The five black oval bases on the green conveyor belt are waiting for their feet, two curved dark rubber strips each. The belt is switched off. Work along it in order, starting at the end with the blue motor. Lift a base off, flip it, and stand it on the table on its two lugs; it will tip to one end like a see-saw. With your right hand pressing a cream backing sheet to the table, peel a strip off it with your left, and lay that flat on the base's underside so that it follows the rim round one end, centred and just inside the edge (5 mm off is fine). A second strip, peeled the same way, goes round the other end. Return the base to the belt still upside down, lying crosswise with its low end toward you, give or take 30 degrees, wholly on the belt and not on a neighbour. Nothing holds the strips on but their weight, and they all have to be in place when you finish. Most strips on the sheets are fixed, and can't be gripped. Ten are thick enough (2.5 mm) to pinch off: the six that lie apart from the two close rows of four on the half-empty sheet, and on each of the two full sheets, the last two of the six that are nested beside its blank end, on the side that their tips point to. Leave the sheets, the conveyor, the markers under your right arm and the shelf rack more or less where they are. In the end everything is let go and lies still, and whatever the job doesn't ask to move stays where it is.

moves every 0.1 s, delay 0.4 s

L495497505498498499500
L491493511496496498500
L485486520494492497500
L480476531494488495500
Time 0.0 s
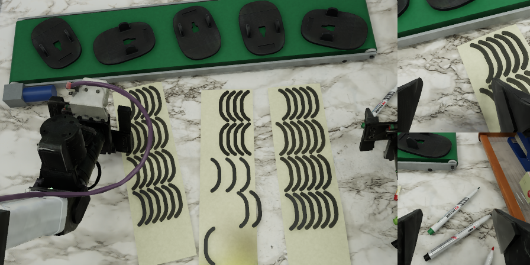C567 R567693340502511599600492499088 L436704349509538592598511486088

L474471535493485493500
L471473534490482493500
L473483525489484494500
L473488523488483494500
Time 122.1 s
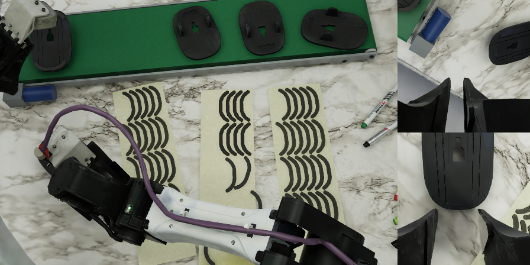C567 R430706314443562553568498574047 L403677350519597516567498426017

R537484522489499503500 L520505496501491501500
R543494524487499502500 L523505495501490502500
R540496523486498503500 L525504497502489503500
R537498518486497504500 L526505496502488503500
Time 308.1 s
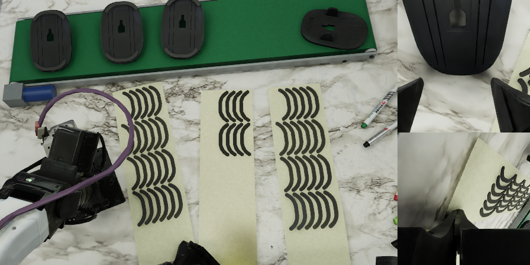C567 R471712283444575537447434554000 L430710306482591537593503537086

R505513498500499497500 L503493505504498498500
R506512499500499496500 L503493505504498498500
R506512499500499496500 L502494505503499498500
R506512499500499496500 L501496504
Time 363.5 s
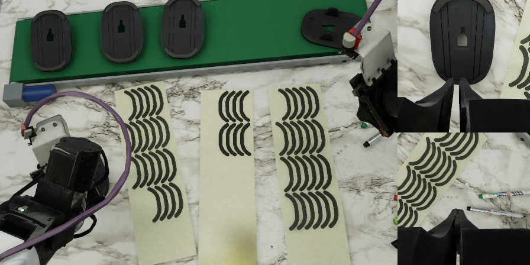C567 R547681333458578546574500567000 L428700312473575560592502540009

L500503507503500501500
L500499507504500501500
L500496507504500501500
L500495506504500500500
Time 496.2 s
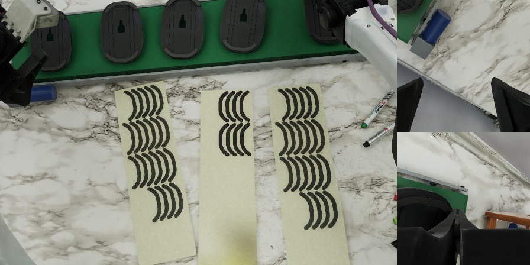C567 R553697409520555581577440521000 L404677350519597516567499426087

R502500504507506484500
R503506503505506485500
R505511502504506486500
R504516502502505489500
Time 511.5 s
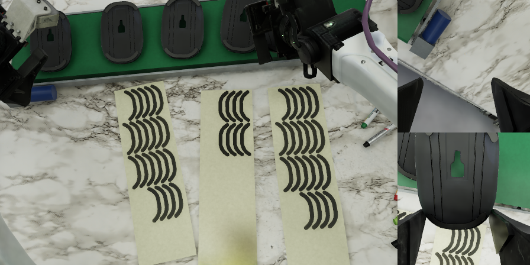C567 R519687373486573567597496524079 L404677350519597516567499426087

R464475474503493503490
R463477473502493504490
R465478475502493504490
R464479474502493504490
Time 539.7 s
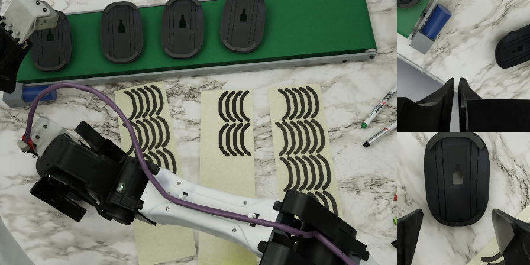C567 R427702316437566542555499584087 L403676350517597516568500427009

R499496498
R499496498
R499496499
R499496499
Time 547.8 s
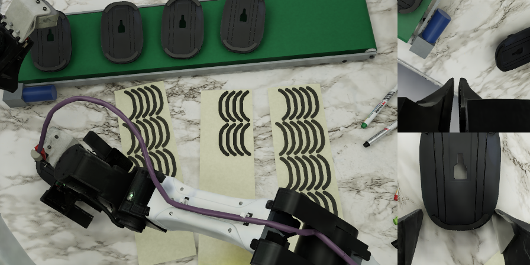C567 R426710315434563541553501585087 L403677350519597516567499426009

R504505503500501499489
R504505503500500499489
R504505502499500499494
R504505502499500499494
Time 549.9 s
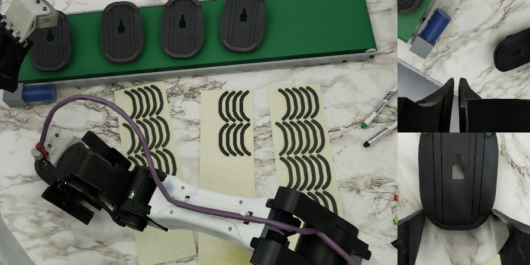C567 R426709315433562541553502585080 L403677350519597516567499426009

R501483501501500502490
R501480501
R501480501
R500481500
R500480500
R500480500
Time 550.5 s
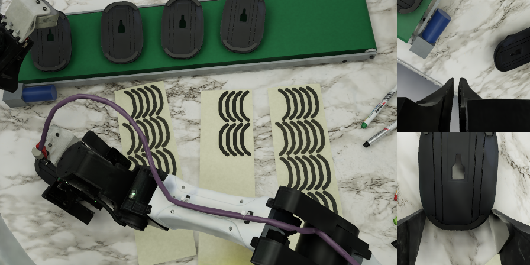C567 R426709315432562540553502585080 L403677350519597516567499426009

R500481500
R500481500
R499481500
R497481500502501502490
R494482500502500504490
R492482500502500505490
R490483500502500505490
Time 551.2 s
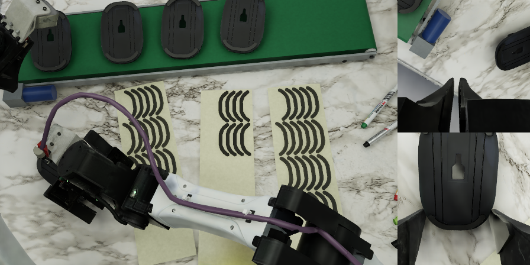C567 R427709316433563540553502585080 L403677350519597516567499426009

R491485500502500505490
R492488501502500504490
R492490502502500504490
R492490502502500504490
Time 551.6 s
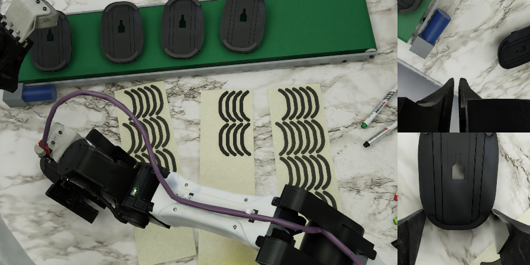C567 R429708316435564540554501584080 L403677350519597516567499426009

R493490502502499504490
R494492501501499503490
R496494500
R497497500
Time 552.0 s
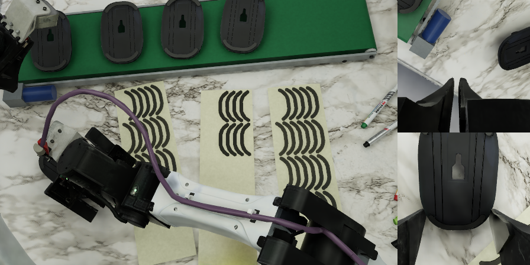C567 R429707316435563541554501584080 L403677350519597516567499426009

hold
R500502498
R501504498
R501504498
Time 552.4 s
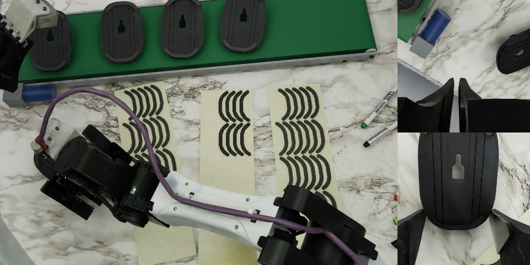C567 R427705317433561542554501584080 L403677350519597516567499426009

R501504498
R501504499
R502504499
R501504499
R501504499
R501494499
R502485499
R502469499
R502455500
R516447508499503499490
R530446515498506498490
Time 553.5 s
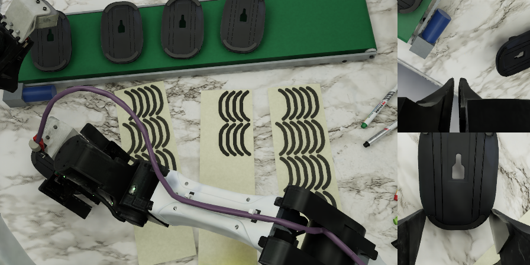C567 R427704317432560542554502584080 L403677350519597516567499426009

R543461521496509496490
R549477526496510494490
R548496527495511493490
R550513524493511491490
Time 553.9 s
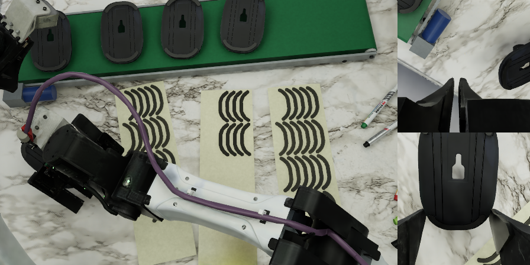C567 R426693317432560542554502584080 L403677350519597516567499426009

R549521521492510490490
R546520518493510491490
R547514520494510492490
R548509521495511494490
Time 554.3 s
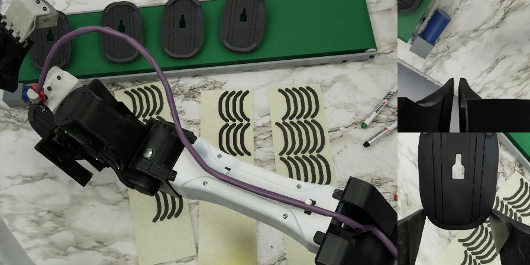C567 R437677325434558548560503580080 L403677350519597516567499426009

R546507520495511494490
R548508522495511494490
R548511523495512494490
R547515520495511494490
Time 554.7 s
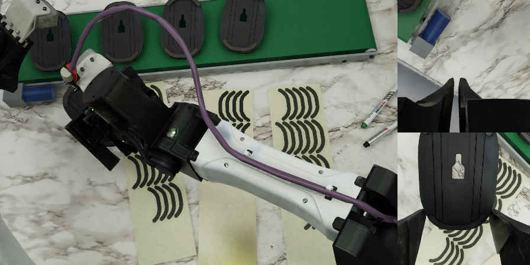C567 R448680331441564550567503575080 L403677350519597516567499426009

R549517520495512494490
R549516520495512494490
R546514519496511494490
R547512521496512494490
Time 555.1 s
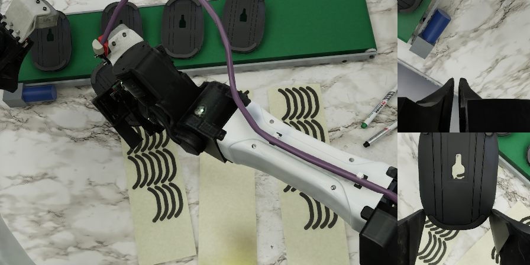C567 R460677339446565554573504568080 L403677350519597516567499426009

R549513522496512494490
R547514519496512494490
R549515519496512494490
R550516519496512494490
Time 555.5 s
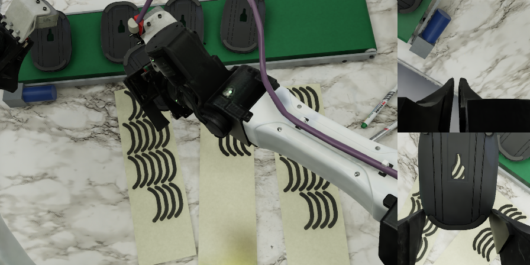C567 R471678345453567557579504561080 L403677350519597516567499426009

R547515517496511495490
R549515519496512495490
R549514520497512495490
R546514518497511495490
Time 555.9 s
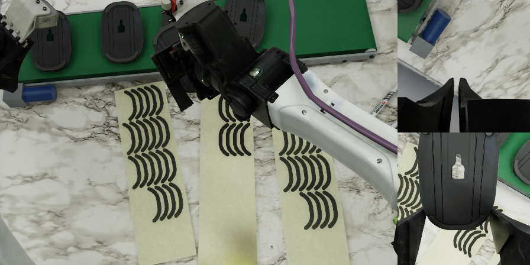C567 R483677353459567562585503553080 L403677350519597516567499426009

R547515518497512495490
R548514519497512496490
R546514517498511496490
R547513518498511496490
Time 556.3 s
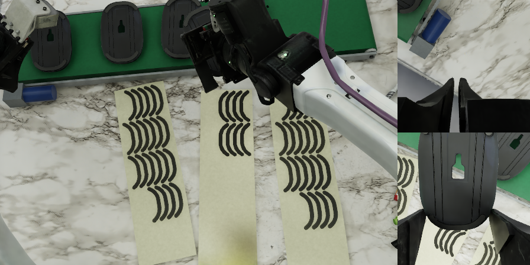C567 R495677360466568565590503544080 L403677350519597516567499426009

R548512519499512496490
R543510519499511497490
R544510521500511497490
R545511523501511497490
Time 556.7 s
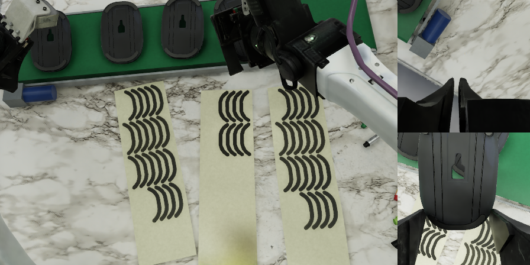C567 R507678366473568568594502535080 L403677350519597516567499426009

R542511522501510497490
R544514523501511497490
R544517524501511497490
R541519523501510497490
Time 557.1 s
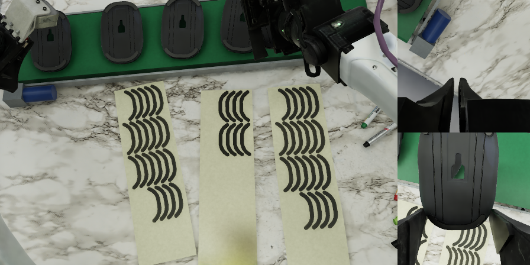C567 R518678372480568570597502526080 L403677350519597516567499426009

R542527524501510497490
R541535524500509497490
R538541522499509497490
R528552515496507497490
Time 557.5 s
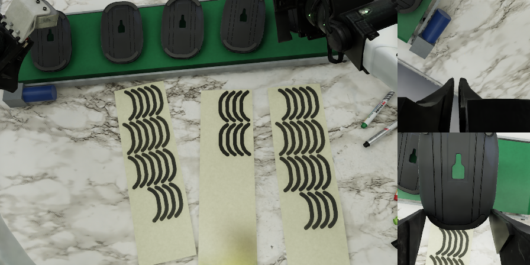C567 R530676379486566574599502516080 L403677350519597516567499426009

R518558508495504496490
R510559503494502496490
R507554501495502496490
R506547502496502497490
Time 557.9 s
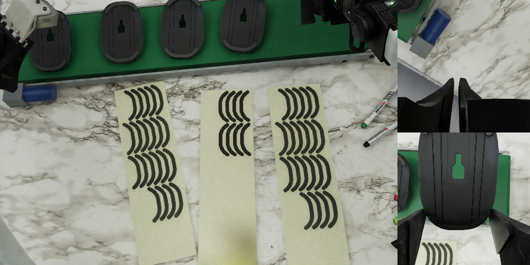C567 R541676386492561579600503508080 L403677350519597516567499426009

R506543501496502497490
R506541501496502497490
R506542500495502497490
R507545498494502496490
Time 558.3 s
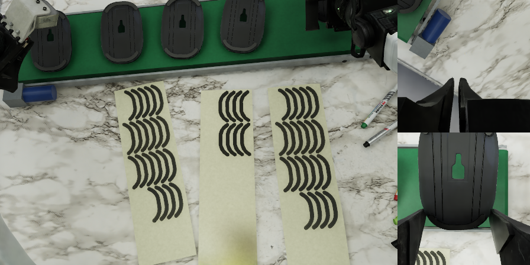C567 R543684387494562578600502506080 L403677350519597516567499426009

R507546497494502496490
R507545497494502496490
R507541497494502496490
R507537497494502496490
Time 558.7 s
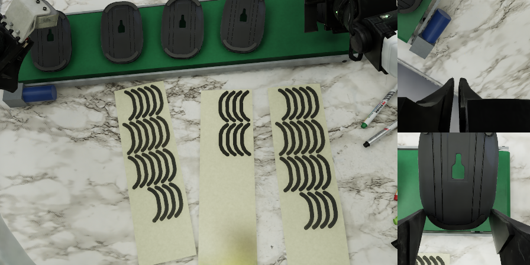C567 R543686388494560579600503506080 L403677350519597516567499426009

R507535497494502496490
R507535496494502496490
R507535496494502496490
R507533496494501497490
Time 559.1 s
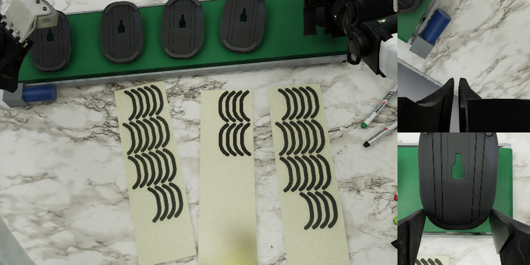C567 R543688388494561579600502506080 L403677350519597516567499426009

R506524496495501497490
R504509499
R503496501
R502493502
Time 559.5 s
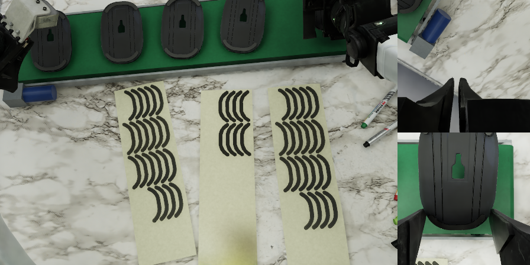C567 R544693388495562578600501505079 L403677350519597516567499426009

R501493501
R500493501
R499493501
R499494501
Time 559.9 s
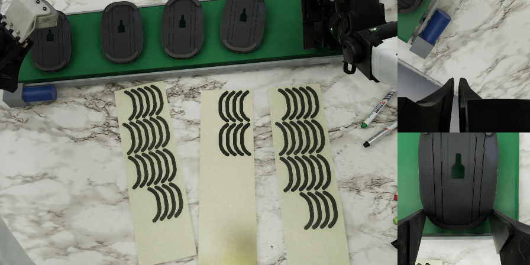C567 R545699386497566575600499505079 L403677350519597516567499426009

R499494501
R499494501
R499494501
R499494501
R499496501
R499498501
R499500501
R499502501
R499504501
R499505501
R499508500
R500510499
R500512498
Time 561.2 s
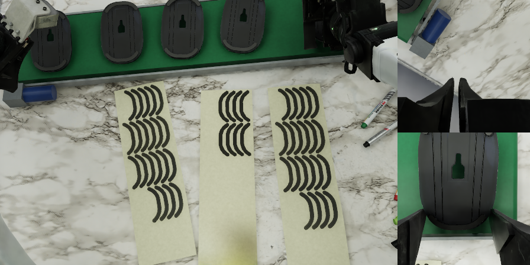C567 R545699387497566575600499505079 L403677350519597516567499426009

R500514497
R500515497
R500515497
R500515497
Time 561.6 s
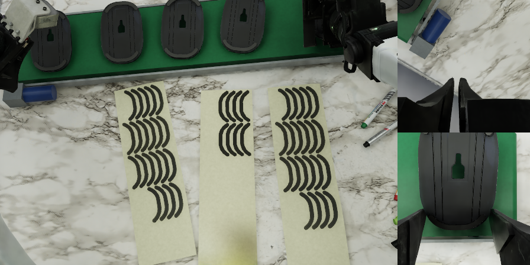C567 R545698387497564577600499504079 L403677350519597516567499426009

R500515496
R501516496
R501516496
R500514496
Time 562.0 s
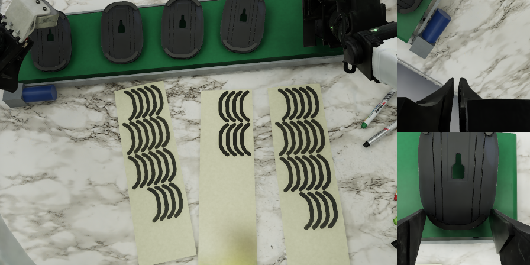C567 R545698388497563577600500504079 L403677350519597516567499426009

R500511498
R500509499
R500508499
R500507499
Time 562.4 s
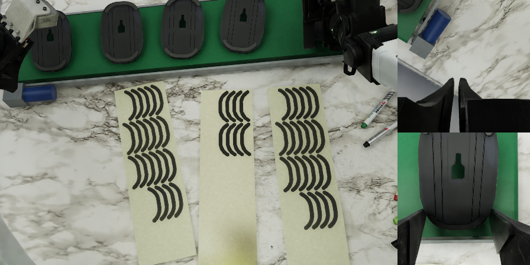C567 R545699387497564577600499504079 L403677350519597516567499426009

R500505499
R500502500
hold
hold
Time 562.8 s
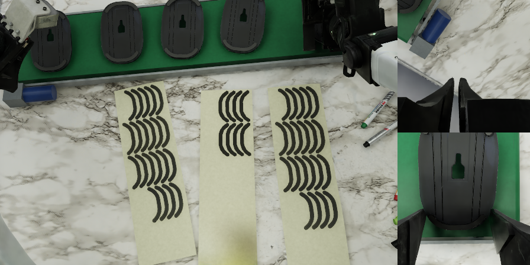C567 R545701387497564577600499504079 L403677350519597516567499426009

R500498500500500501514 L500500500500500500540
R500495500500500501509 L500500500500500500540
R499495499500500500508 L500500500500500500540
R499495499 L500500500500500500540
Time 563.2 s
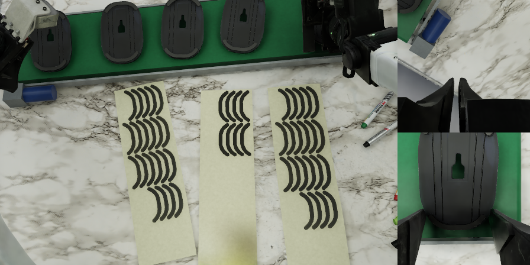C567 R545701387497565576600499504079 L403677350519597516567499426009

R499494497 L500500500500500500537
R498493496 L500500500500500500522
R498492493
R497490490
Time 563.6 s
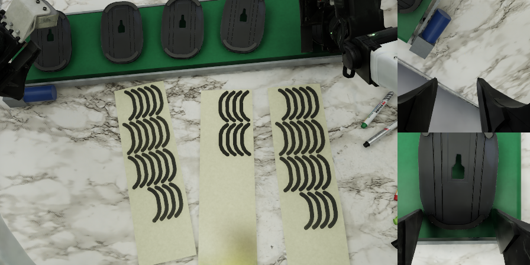C567 R545701387497565576600499504087 L403677350519597516567499426057

R497488487
R498482487
R499472487
R499464488
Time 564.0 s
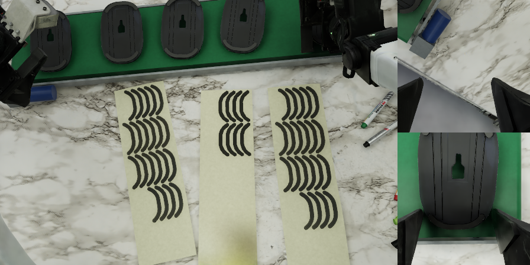C567 R545702386497565576600499504087 L403677350519597516567499426087

R498451488
R497441486
R497435480
R496431477
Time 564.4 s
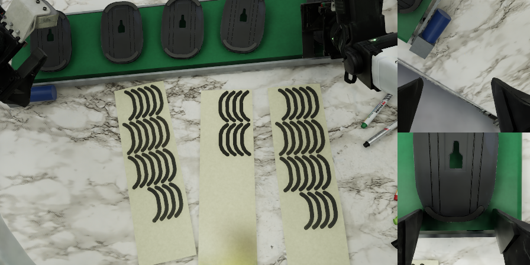C567 R546702384498566575600499504087 L403677350519597516567499426087

R495435476
R495445468
R495456460
R496465453
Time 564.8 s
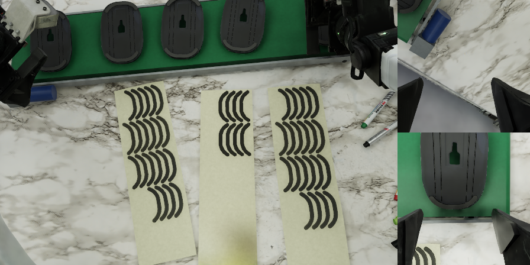C567 R546693381498566575600498504087 L403677350519597516567499426087

R497478445
R499486446
R500491450
R500492465
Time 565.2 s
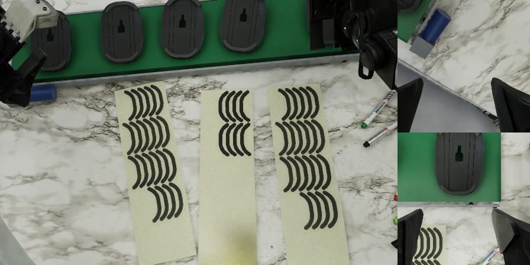C567 R545680374497564577600499505087 L403677350519597516567499426087

R500491471
R499492475
R500494472
R499492474
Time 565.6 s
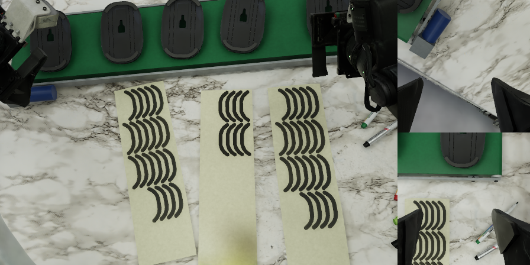C567 R545677360497564576600498506087 L403677350519597516567499426087

R500491478
R500492480
R500494481
R500495481
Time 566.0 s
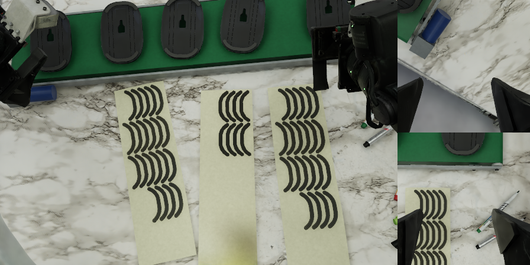C567 R544677354497565576600498505087 L403677350519597516567499426087

R500494481
R501494481
R500494483
R500494486
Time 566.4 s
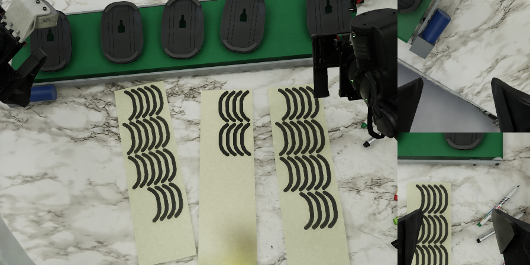C567 R544676351497564577600499505087 L403677350519597516567499426087

R500495489
R501496490
R501496490
R501496490
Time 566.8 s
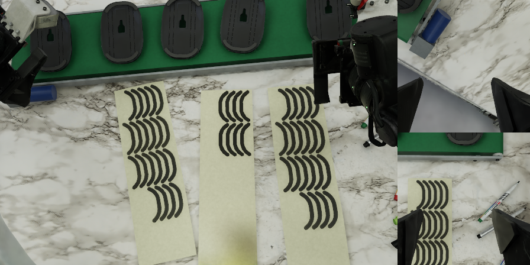C567 R544676349497564577600499505087 L403677350519597516567499426087

R501496491
R501497493
R501499496
R500502499
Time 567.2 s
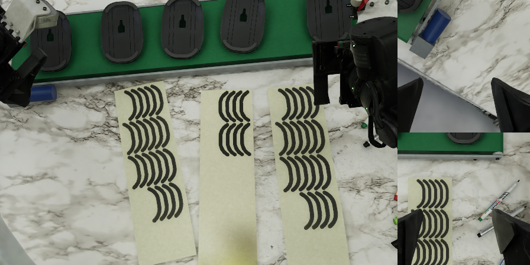C567 R544676348497564577600499505087 L403677350519597516567499426087

R500503500
R499502501
R499502501
hold
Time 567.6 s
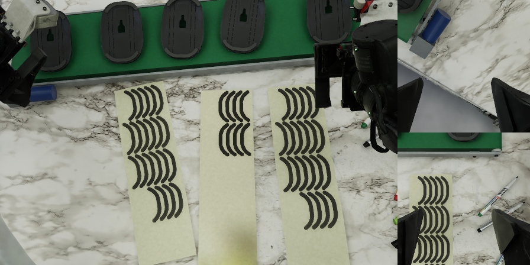C567 R544674346498564577600499504087 L403677350519597516567499426087

hold
hold
hold
hold
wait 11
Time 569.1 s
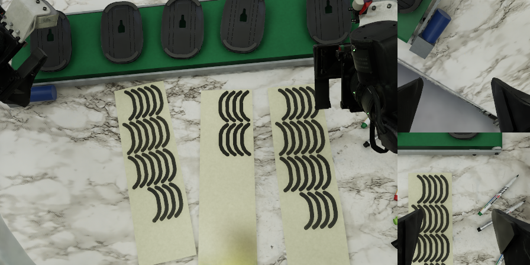C567 R544675346498565576600499504087 L403677350519597516567499426087

done
